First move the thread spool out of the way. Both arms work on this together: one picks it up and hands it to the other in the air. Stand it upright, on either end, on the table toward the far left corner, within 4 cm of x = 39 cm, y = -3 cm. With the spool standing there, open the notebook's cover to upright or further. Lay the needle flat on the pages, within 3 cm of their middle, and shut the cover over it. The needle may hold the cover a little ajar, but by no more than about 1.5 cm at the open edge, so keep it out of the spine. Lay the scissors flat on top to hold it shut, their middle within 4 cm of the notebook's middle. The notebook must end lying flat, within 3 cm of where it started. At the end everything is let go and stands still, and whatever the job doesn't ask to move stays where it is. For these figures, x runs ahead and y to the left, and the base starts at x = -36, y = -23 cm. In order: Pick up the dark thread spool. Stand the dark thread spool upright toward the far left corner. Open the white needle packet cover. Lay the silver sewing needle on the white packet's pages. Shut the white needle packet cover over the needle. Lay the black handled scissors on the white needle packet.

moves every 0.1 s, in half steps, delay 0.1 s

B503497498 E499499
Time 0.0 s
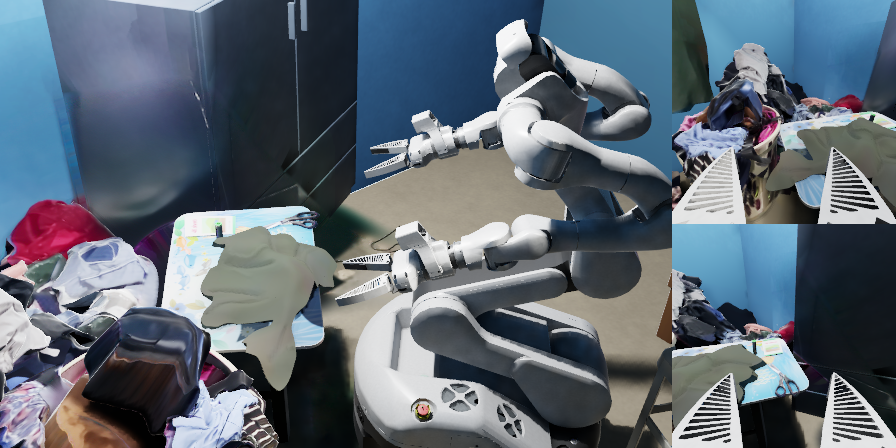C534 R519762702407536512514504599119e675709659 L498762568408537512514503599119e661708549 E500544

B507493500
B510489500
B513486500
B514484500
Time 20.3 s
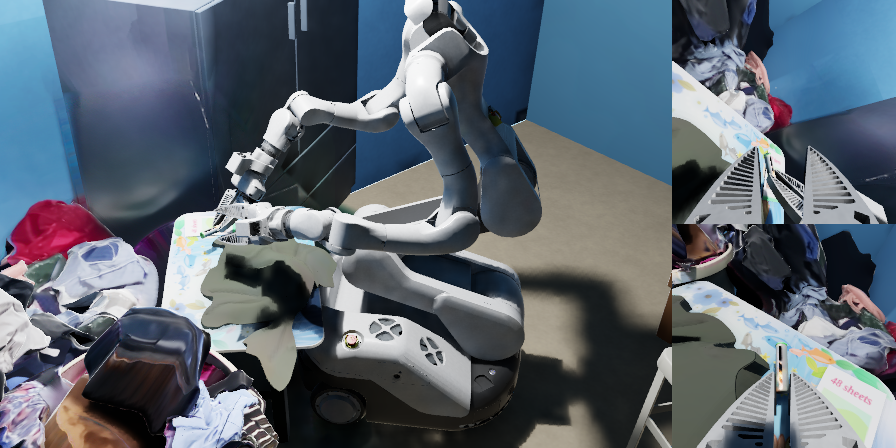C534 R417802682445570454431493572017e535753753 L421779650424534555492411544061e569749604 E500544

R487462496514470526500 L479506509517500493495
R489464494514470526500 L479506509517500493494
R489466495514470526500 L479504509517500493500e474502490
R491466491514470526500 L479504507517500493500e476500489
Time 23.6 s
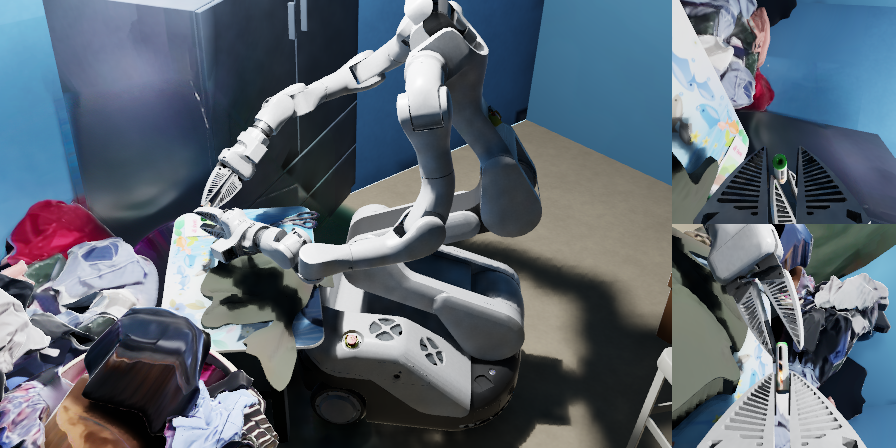C534 R412781675449554434426432501017e527738783 L408782665427518567476403499039e551753606 E500544

L502504512
L502504512
L501504510
L501504506
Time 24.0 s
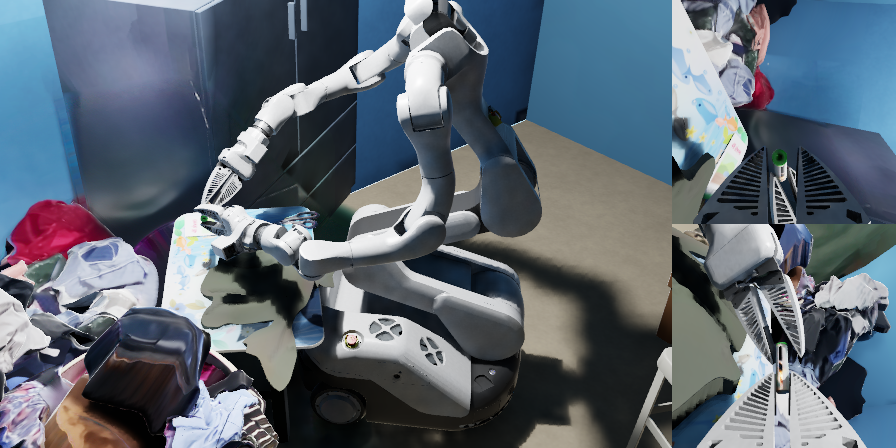C534 R412781675449554434426432501017e527738783 L408782668427518566476403499039e552754607 E500544

L501504506
L501504508
L503504506
L502504502500500500495
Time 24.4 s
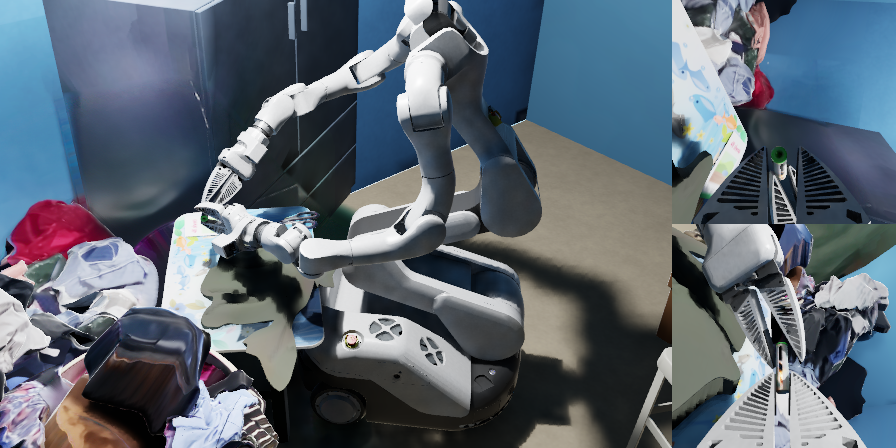C534 R412781675449554434426432501017e527738783 L408782669427518566476403499039e552754608 E500544

L500504500500500500495
L500504500500500500492
L500502500498500500492
L500500500498500500492
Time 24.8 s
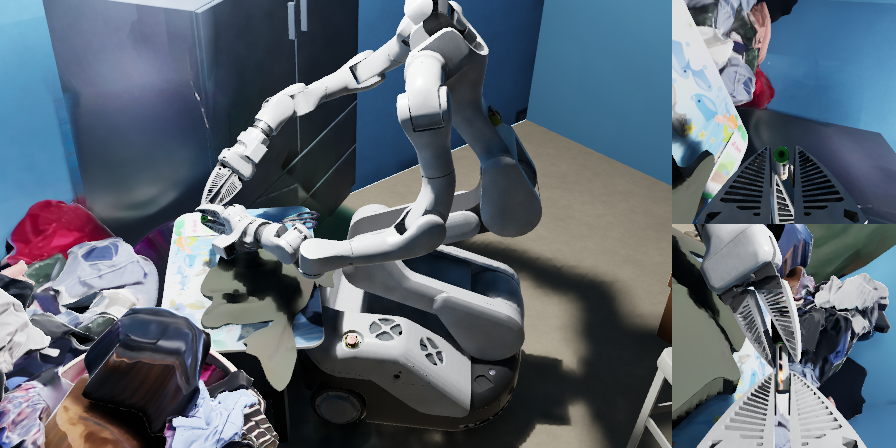C534 R412781675449554434426432501017e527738783 L408783669427518566476403499026e552754608 E500544

L500500500500500500492
L500498500500500500492
L500498500500500500492
L500498500500500500495
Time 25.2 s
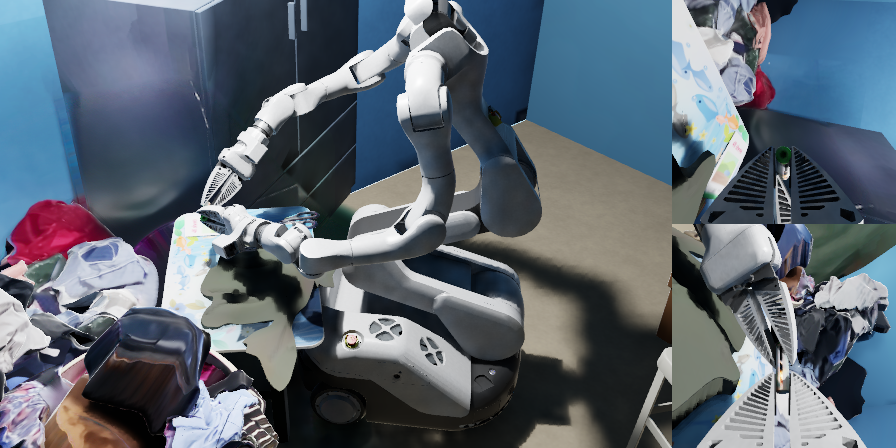C534 R412781675449554434427432501017e527738783 L408783669427518566475403500020e552754608 E500544

L500498500500500500495
L500498500500500500506
hold
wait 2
R500500500500500498522
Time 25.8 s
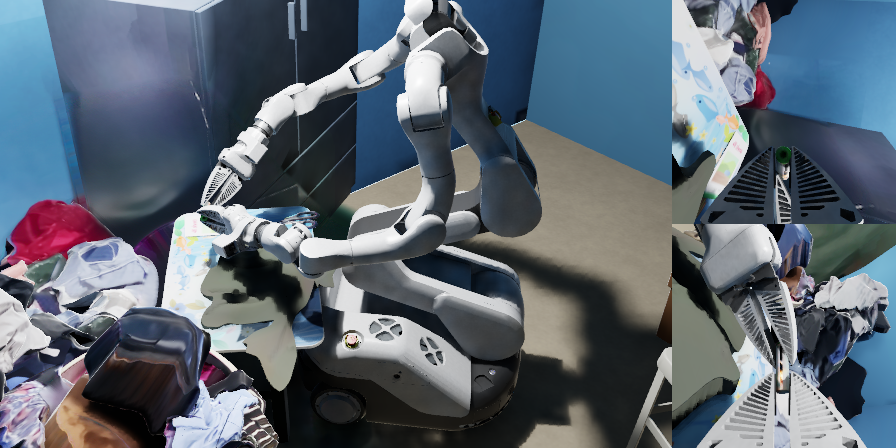C534 R412781675449554434427432501017e527738783 L408783669428519566475403500020e552754608 E500544

R500500500500500500522
R500500500500500500513
hold
hold
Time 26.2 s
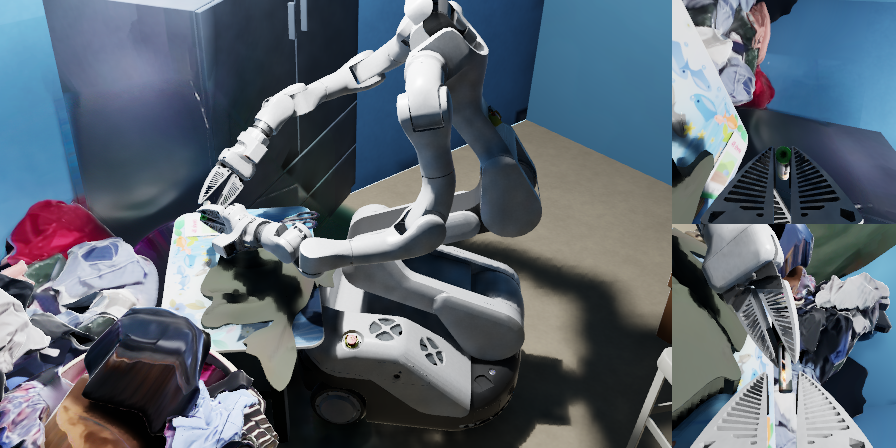C534 R412781675449555434426433501038e527738783 L408783670428518566476403500020e552754607 E500544

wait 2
R501498518 L500502472
R501498538 L500502445
R507502548493506495500 L496504430486500502500
R515512548490510489500 L494506432472502504500
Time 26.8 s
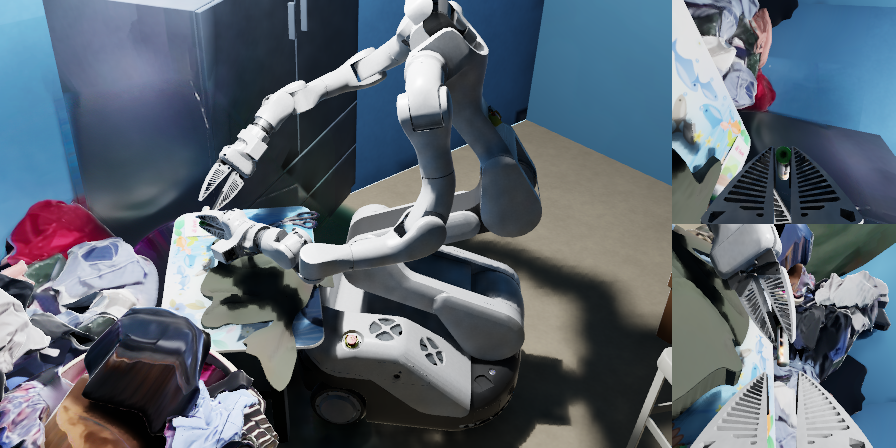C534 R412781681448554434425434504038e529737786 L408784661427520566476403503020e551752603 E500544

R521520546488512486495 L495510434464504503500
R520520544488514484495 L495510438462504503500
R522522543487516482492 L495508440460502504500
R522522543487516482500 L495508440460502504500
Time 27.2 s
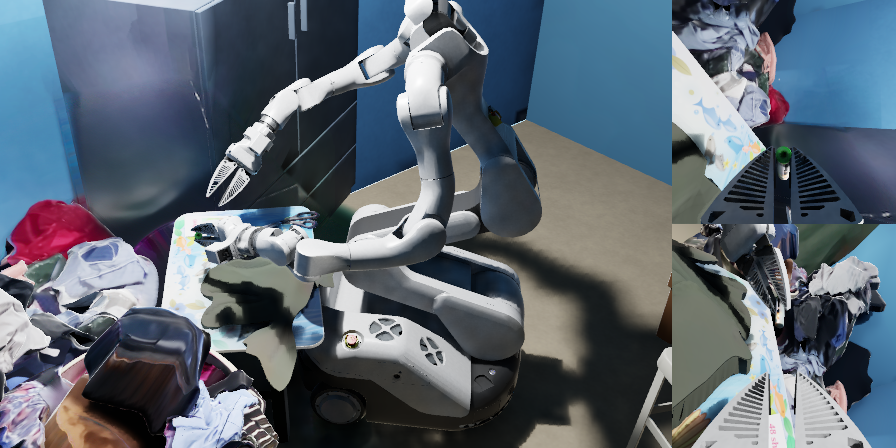C534 R416784690448554434419443517030e536737790 L407786647428535560478407529020e550749596 E500544

R522524543487516482495 L495510438460502504500
R522524543487516482500 L495512436460502504500
R522526543487516482494 L497512438460502504500
R522526543488516484500e539506506 L497512438460504502500
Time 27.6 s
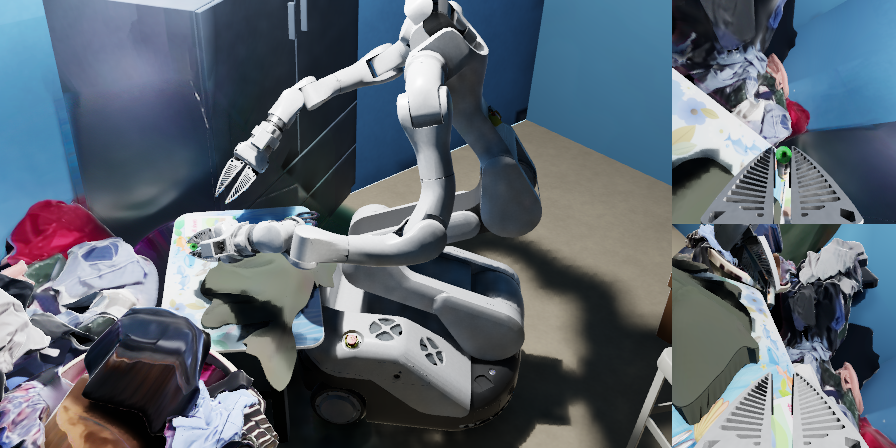C534 R420788698448554434415456531022e542737793 L406789634427548549481418554020e550745590 E500544

R523524545488516484495e539504506 L497510440460504502500
R528528540487516480500 L495508438460502504500
R524526543487516482495 L495508440462502503500
R522524543488516484500 L497512440462502503500
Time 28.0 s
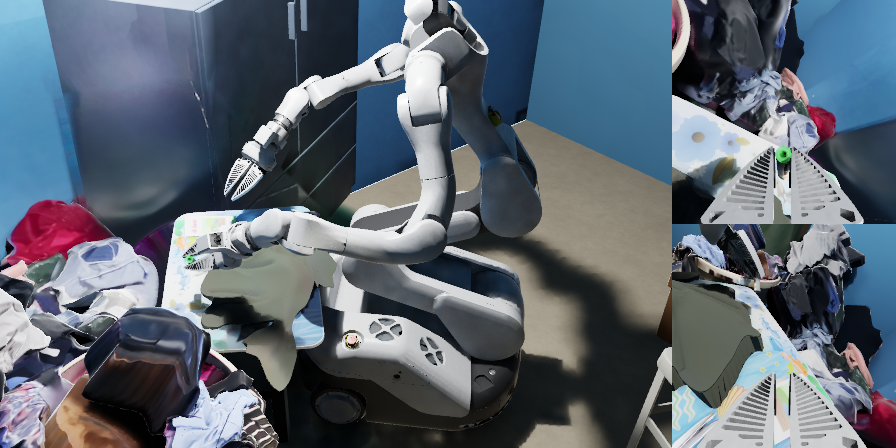C534 R424792706447555435415470544016e549737795 L404790621427559535484436575020e549741585 E500544

R522526543487516482494 L497512440460504504500
R523526545489516481500 L496510442460504502500
R521526547489516481500 L496508442462502503500
R523526545487516482500 L495508438462502503500
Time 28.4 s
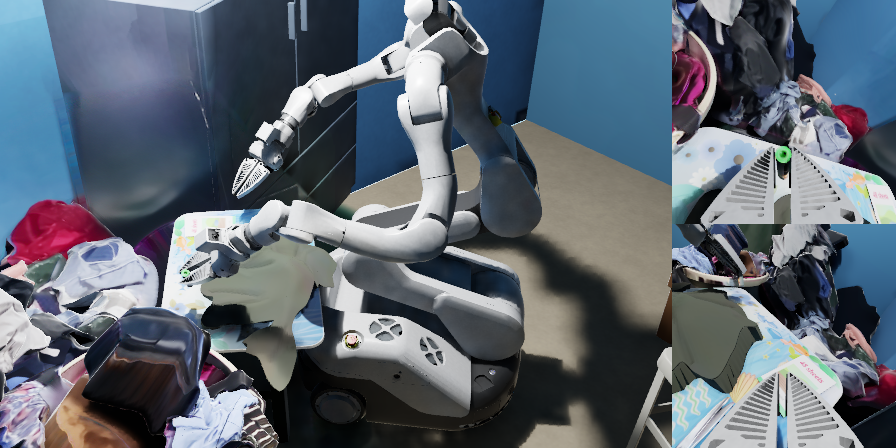C534 R428795714447555436418486555009e554736797 L403793607426565518486459590020e548738581 E500544

R523526545487518482500 L497518452462502503500
R523526545487518482500 L496524460460502504500
R520524540492514485495 L499532478464504503500
R514520530494510489495 L500534488470502502500
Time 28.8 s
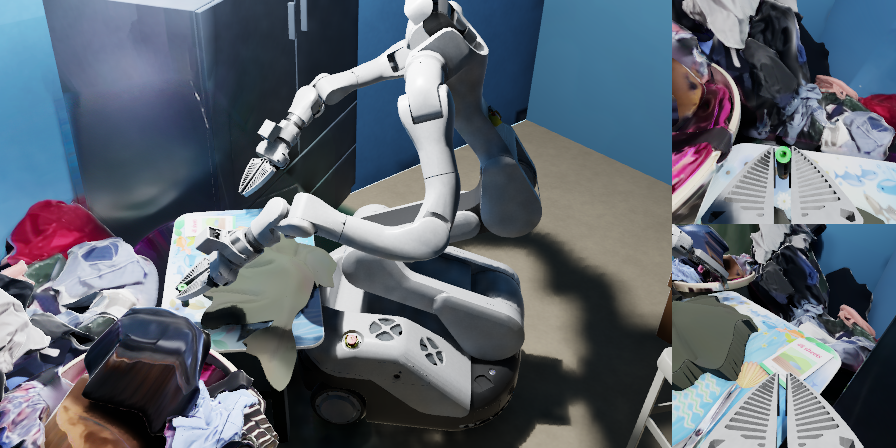C534 R432799721446556437424500565002e559735798 L403797599425566502489485598020e548735578 E500544

R511512523495506491500e514504496 L501530492476500501500
R506506515497504496500e509506495 L499514494488500502500
R506506501 L499510494494500501500
L499516496
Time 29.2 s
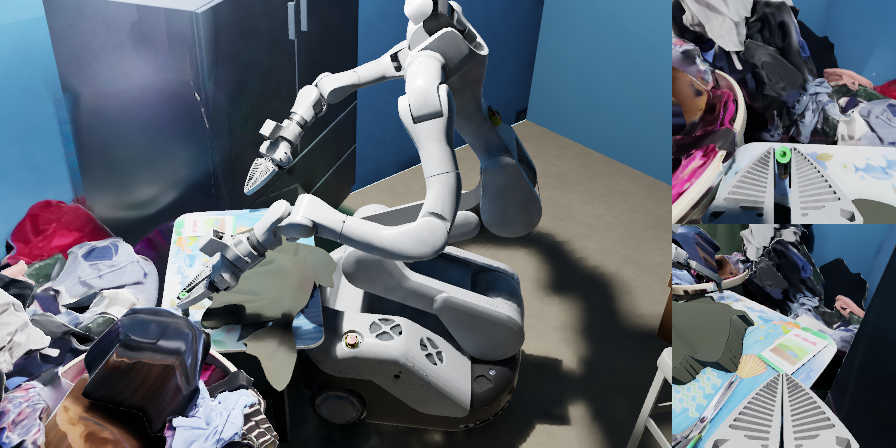C534 R433801724447556437426505567000e560735798 L403801598424565495490496599020e547735578 E500544

L500518498496500501500
L499514496
L502512498496500501500
L502510498
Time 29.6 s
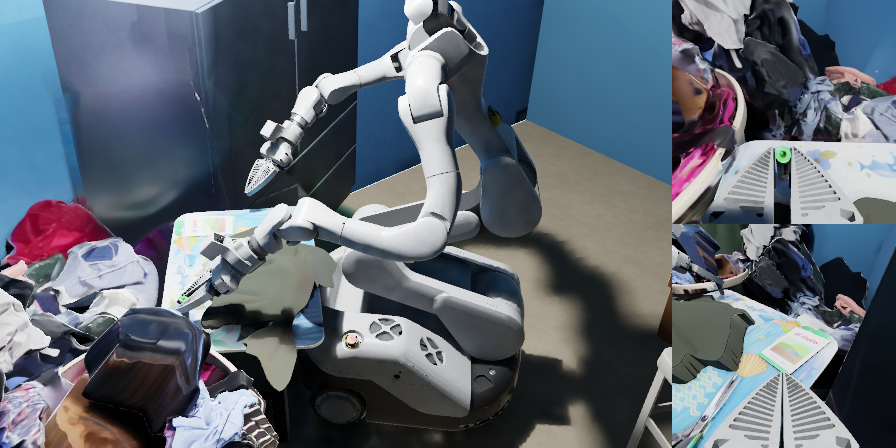C534 R433801724447556437426504567000e561735798 L402804598424565494490498600020e547735579 E500544

L499510496
L499510494
L500510498
L500506498
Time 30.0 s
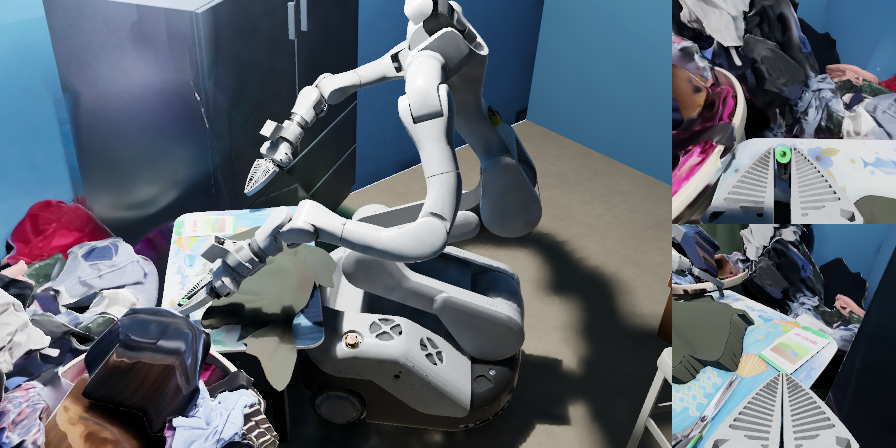C534 R433801724446556437426504567000e561735798 L403806598424565493490499600020e547736579 E500544

hold
hold
hold
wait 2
L500500500500500500520
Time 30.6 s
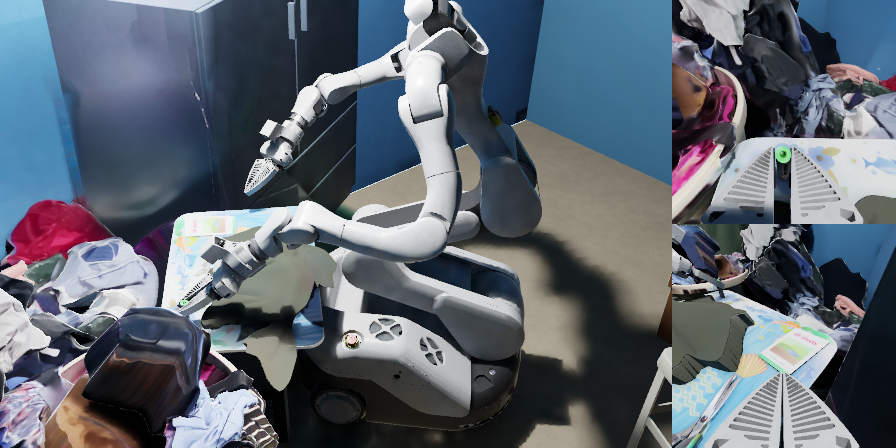C534 R433801724446556437426504567000e561735798 L402807598424564493490499599020e547736579 E500544

L500500500500500500520
L500500500500500500512
hold
hold
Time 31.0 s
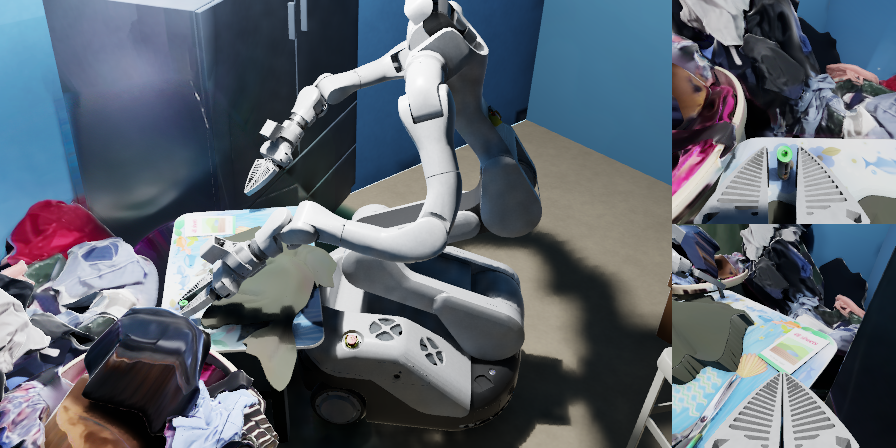C534 R433801724446556437426504567000e561735798 L402807598424564493490499599038e547736579 E500544

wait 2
L506472501
L510446501
L511444523499508492505
L509454545496516484505
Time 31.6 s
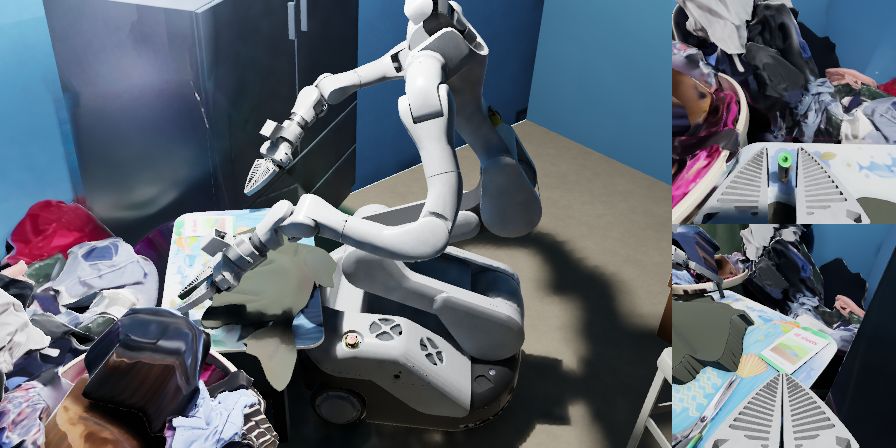C534 R433801724446556437426504567000e561735798 L405800600426567495492499600040e545734578 E500544

L498462557493524481510
L491470564493528479508
L489480536494518489500
L485478537494518489508e435456481
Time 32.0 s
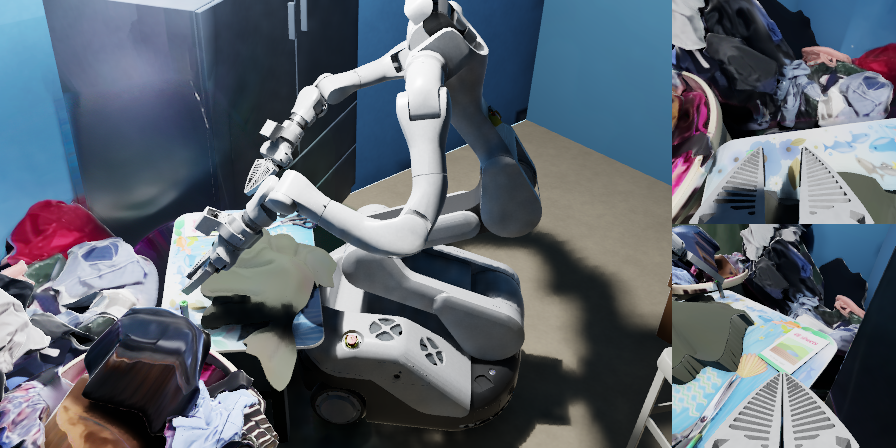C534 R433801724446556437426504567000e561735798 L404795611434575503508502600049e533731577 E500544

L494486559495524479508e409442483
L485476522494514489500
L479470525495516491508
L494484555493524481507e409442503
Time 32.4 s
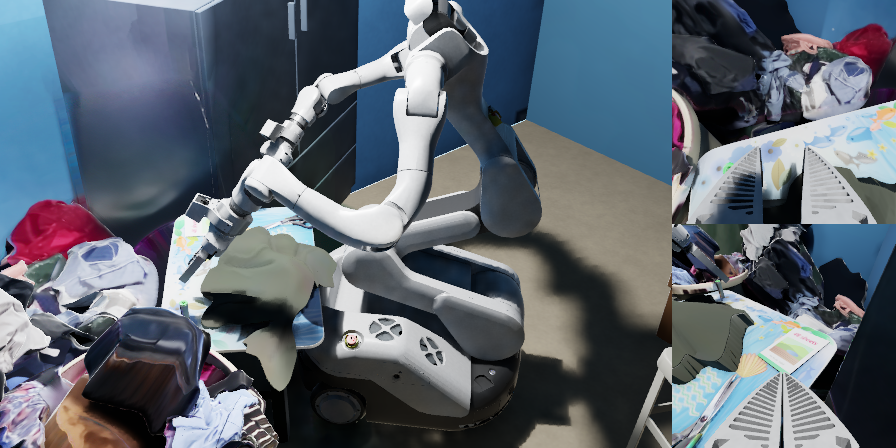C534 R433801724446556437426504567000e561735798 L405796622447584511522502597059e519723575 E500544

L485474535495516491500e432438494
L473462520495514493508
L489478552495524480508
L483472535497516490505e432426508
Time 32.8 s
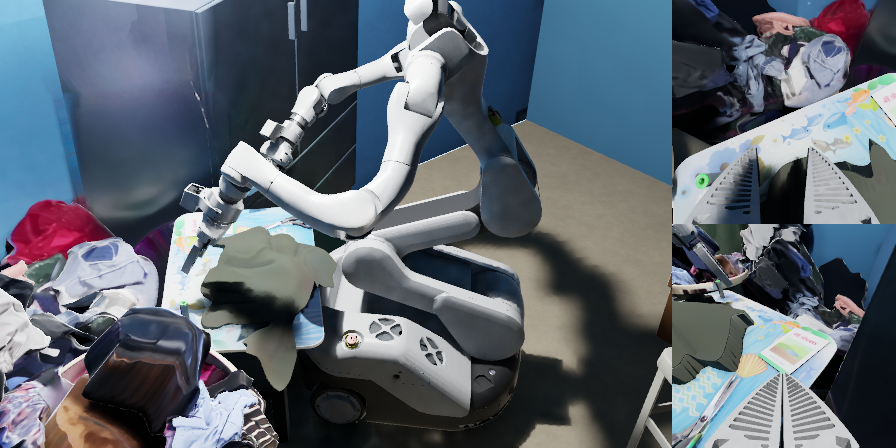C534 R433801724446556437426504567000e561735798 L407797634462591515539500592068e504712577 E500544

L468456527497514494508
L484474553496522484508
L476464542497516490500
L464458542500498502508
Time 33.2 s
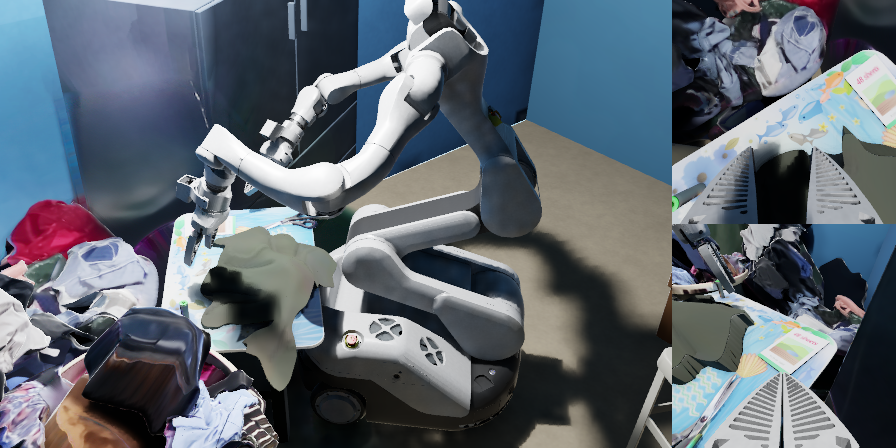C534 R433801724446556437426504567000e561735798 L405794642472595516549499587076e490700583 E500544

L483486561502490502507
L491502566502490502500e470488529
L492506568500488502508e472486528
L479496566501482506508
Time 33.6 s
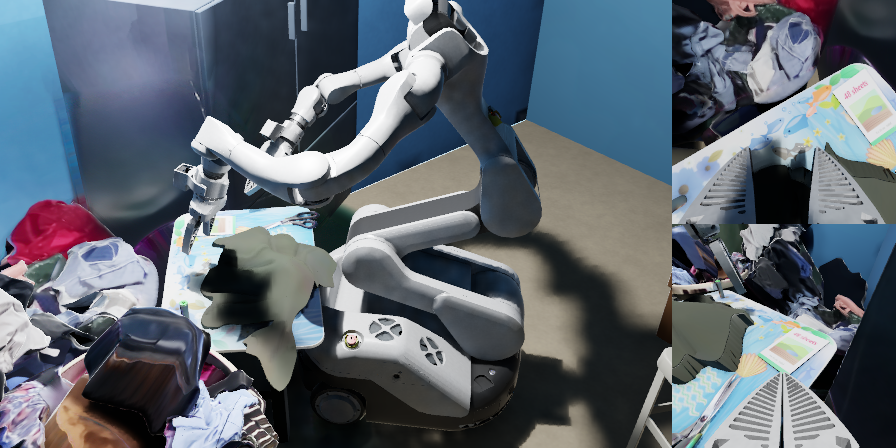C534 R433801724446556437426504567000e561735798 L404795653471595514542499591085e483697588 E500544

L485504575503482506505
L497506551503490504500
L491498552501488506508e473460524
L493508562501484504507e459440540
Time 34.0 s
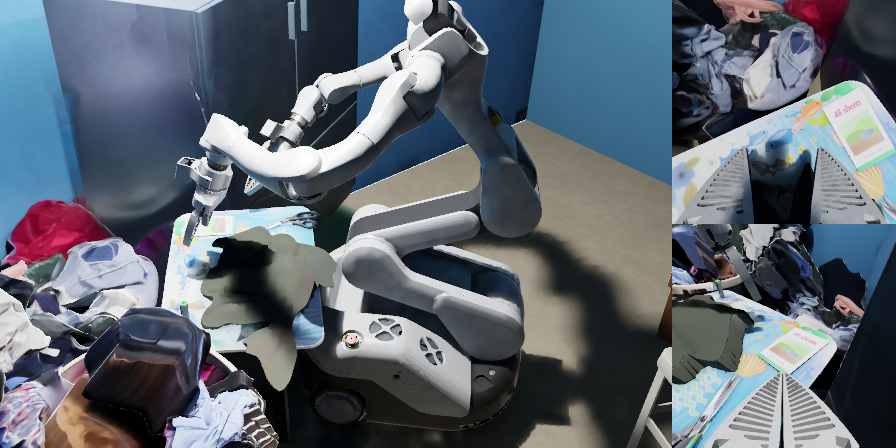C534 R433801724446556437426504567000e561735798 L405800665469594511533500594092e478695595 E500544

L472488571503480510500
L471476553503488510500
L482486555503488506508e471460549
L491504564501484504508e466456570
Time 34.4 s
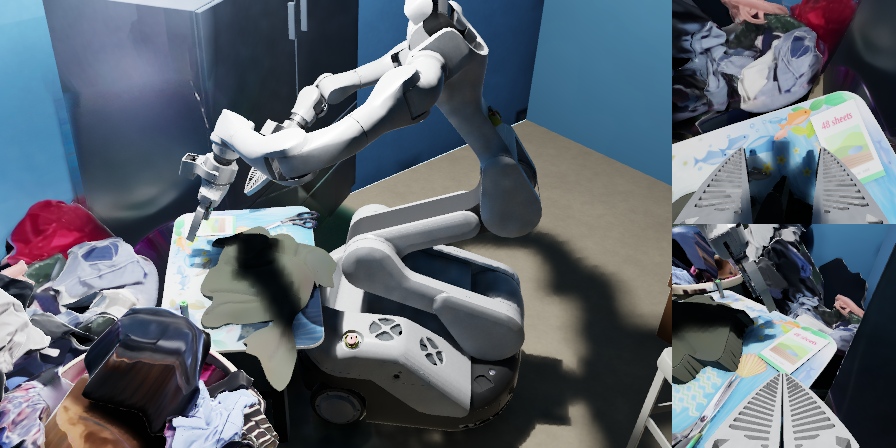C534 R433801724446556437426504567000e561735798 L404803675466594508522500598098e471688604 E500544

L479494580503482508500
L482488557503488506500
L491498552501488504508e483476563
L494506555501486504508e483476579
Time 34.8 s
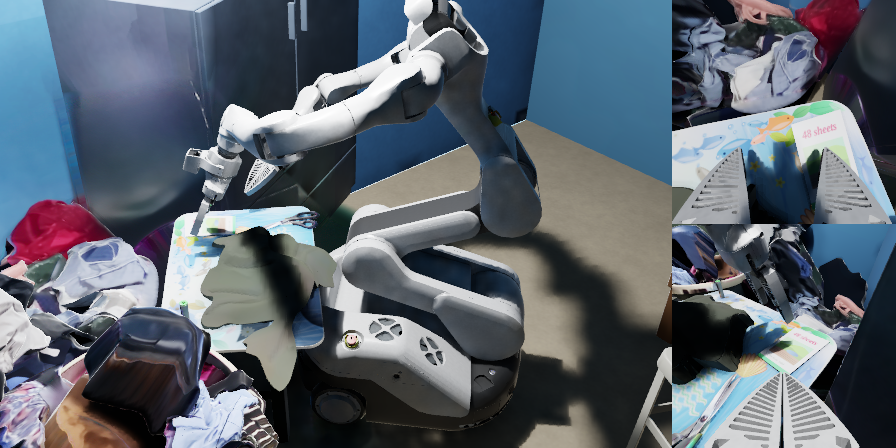C534 R433801724446556437426504567000e561735798 L403804686463593504511500599105e466683618 E500544

L489500566503486506500
L490498558503488506500
L500502530500494502500e497484547
L501502522498496500505e498480543
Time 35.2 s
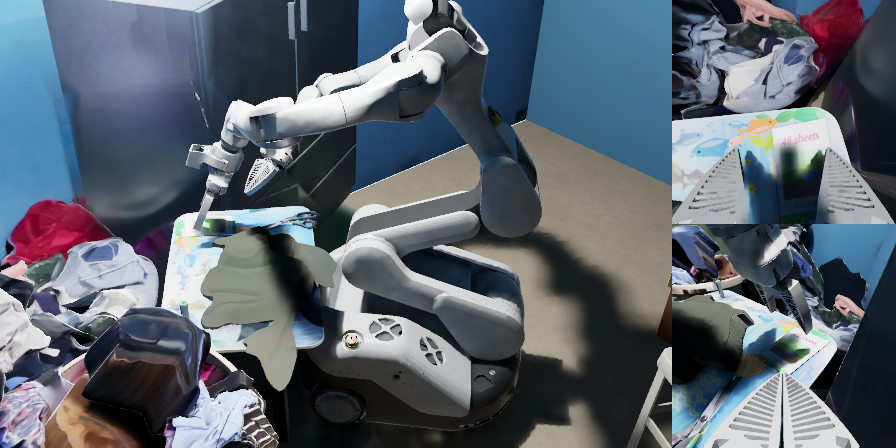C534 R433801724446556437426504567000e561735798 L402806696460592502503499600109e464681630 E500544

L490494530500494502505
L496500529500494502500
L503504520
L505504518500496500500e502478538
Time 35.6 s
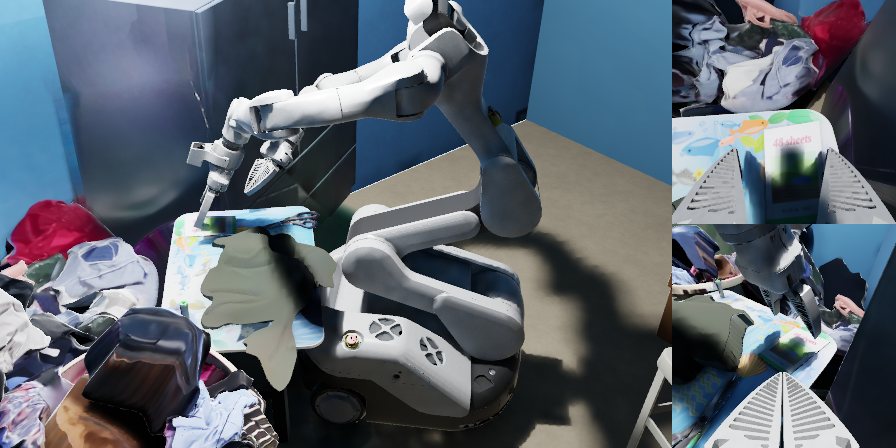C534 R433801724446556437426504567000e561735798 L401806700458591501500499600113e464680637 E500544

L502502514e504472540
L489486520503496504500
L494492517
L502502512e504484530
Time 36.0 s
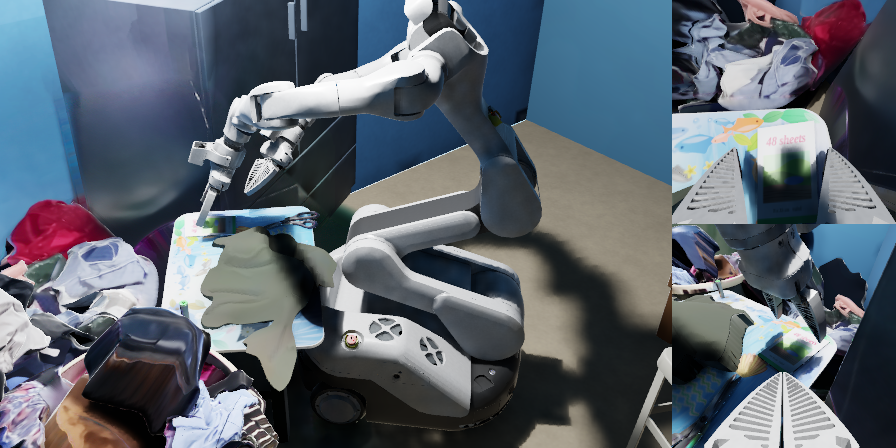C534 R433801724446556437426504567000e561735798 L400806703458591500497499600113e465677643 E500544

L503504510500496498500e505480534
L494488511
L497492507
hold
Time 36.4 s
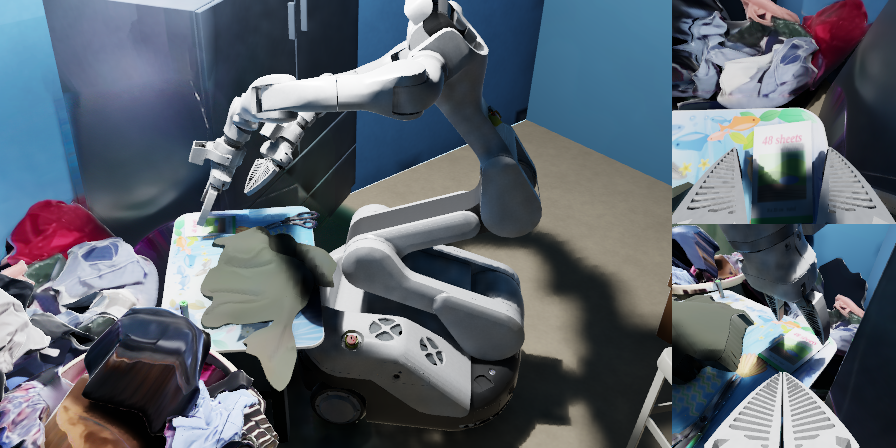C534 R433801724446556437426504567000e561735798 L401807704458591499496499600113e465676647 E500544

hold
L500524500
L500548500
L504548499
L506536501
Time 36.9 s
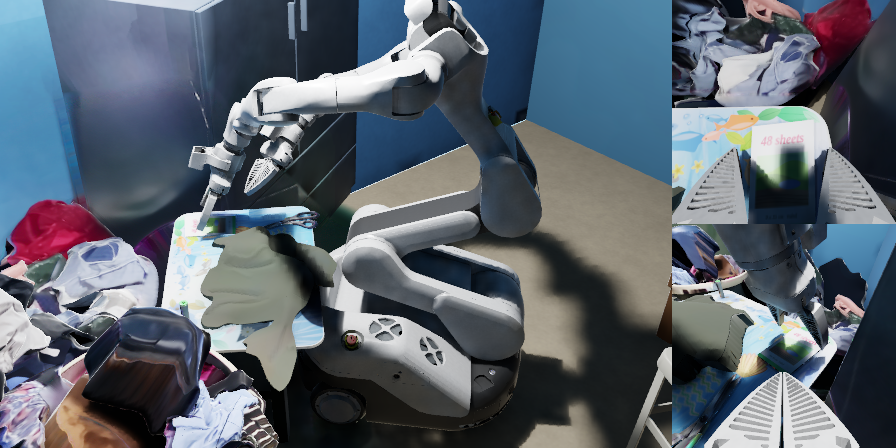C534 R433801724446556437426504567000e561735798 L401813704459591499495499600113e466679648 E500544

L504524501
L502518500
L500510500e504498512
L502508500e504494512
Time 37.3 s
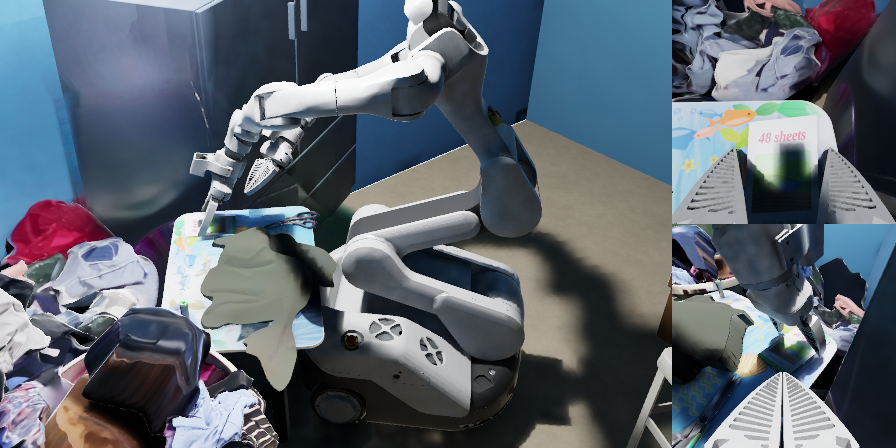C534 R433801724446556437426504567000e561735798 L401818703459591499495499600113e466682650 E500544

L499498504500502502495
L498496502500500502495
L500498502500500500494
L500498502500500500494
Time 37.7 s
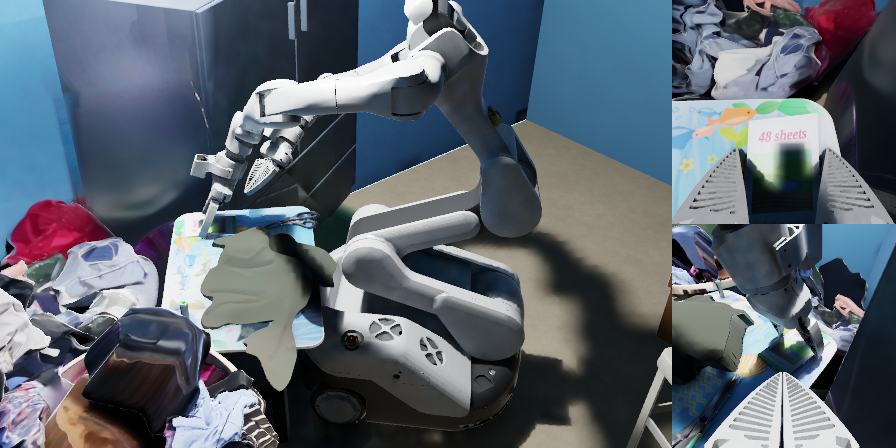C534 R433801724446556437426504567000e561735798 L401818704458591499496499600106e466681651 E500544

L500498502500500500494
L500500502500500500494
L502500502500500500494
L500500500500500500494
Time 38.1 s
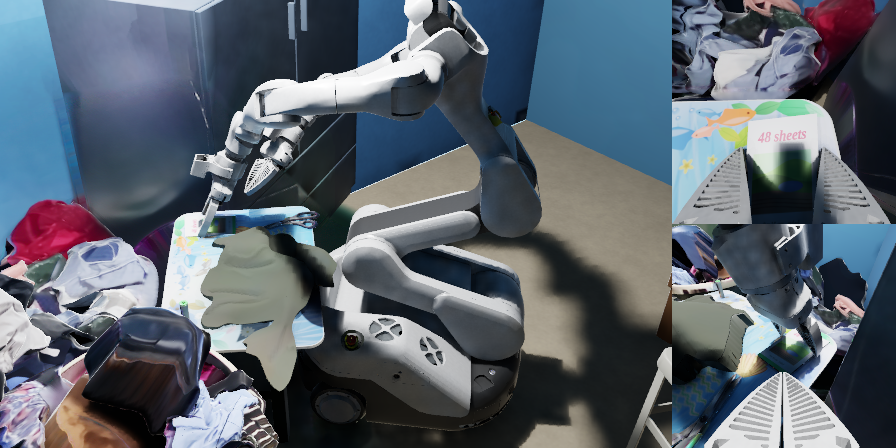C534 R433801724446556437426504567000e561735798 L401817704458591499496499600095e466681651 E500544

L500500500500500500494
L500500500500500500494
L500500500500500500495
L500500498500500500495
